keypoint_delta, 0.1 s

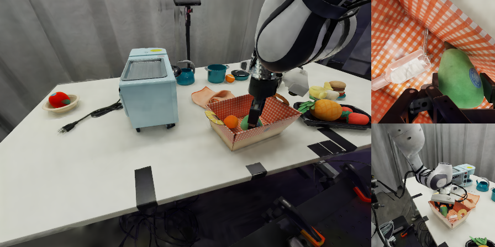R 220 334 401, 3 100 -6, -51 -4 -86, 56. Camera 393, -2 63 78, 100 4 0

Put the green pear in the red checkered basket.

R496503508508499514499502493
